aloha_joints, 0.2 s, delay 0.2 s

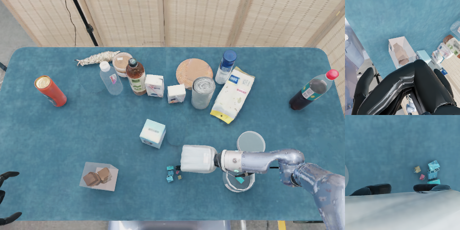R joints 70 -84 -16 -59 -121 62 22, 351 -67 70, -23 4 -97, 2 100 4, 35, tips -11 96 114, -24 126 139, -27 79 86, -39 82 70, -56 79 65. L joints 51 -110 -97 -101 37 -45 85, 243 406 205, 37 -54 -76, 91 5 41, 97, tips 14 75 134, 26 159 137, 30 80 88, 41 83 68, 58 79 64. Camera 235 -11 846, 36 2 -93, 4 -100 0
[0.895, -1.916, -1.691, -1.755, 0.641, -0.791, 1.482, 0.96, 0.014, 0.075, 0.134, 0.026, 0.159, 0.137, 0.030, 0.080, 0.088, 0.041, 0.083, 0.068, 0.058, 0.079, 0.064, 1.220, -1.471, -0.275, -1.022, -2.114, 1.086, 0.384, 0.34, -0.011, 0.096, 0.114, -0.024, 0.126, 0.139, -0.027, 0.079, 0.086, -0.039, 0.082, 0.070, -0.056, 0.079, 0.065]

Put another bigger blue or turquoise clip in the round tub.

[0.895, -1.916, -1.691, -1.755, 0.641, -0.791, 1.482, 1.00, 0.014, 0.075, 0.133, 0.026, 0.158, 0.138, 0.030, 0.080, 0.088, 0.041, 0.083, 0.068, 0.058, 0.079, 0.064, 1.286, -1.594, -0.259, -0.893, -2.142, 1.072, 0.361, 0.41, -0.011, 0.096, 0.114, -0.024, 0.126, 0.139, -0.027, 0.079, 0.086, -0.039, 0.082, 0.070, -0.056, 0.079, 0.065]
